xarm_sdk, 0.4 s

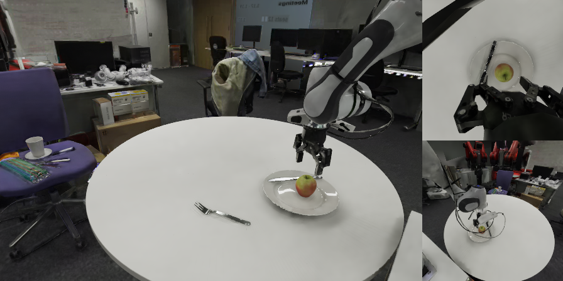R 454 -183 108, -1 0 -100, -91 41 1, 87. Camera 179 568 566, 63 -64 -43, -72 -70 0
arm.set_servo_cartesian([453.7, -183.3, 107.9, 179.6, -0.1, -114.2])
arm.set_gripper_position(846)

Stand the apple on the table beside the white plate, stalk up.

arm.set_servo_cartesian([451.6, -171.0, 108.7, 180.2, -0.2, -114.1])
arm.set_gripper_position(848)
